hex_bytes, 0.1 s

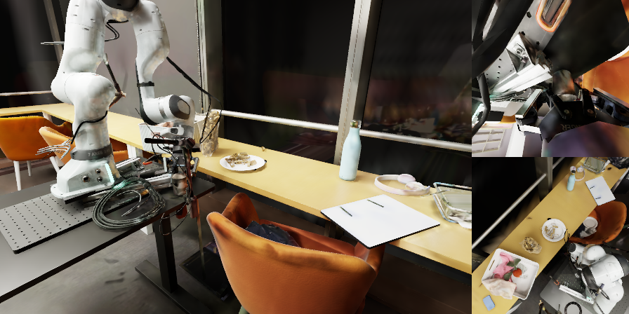R -218 412 867, -2 83 -56, 100 0 -3, 57. Camera 466, 0 34 94, 100 1 0

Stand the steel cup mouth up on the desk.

8008008008008008003AD
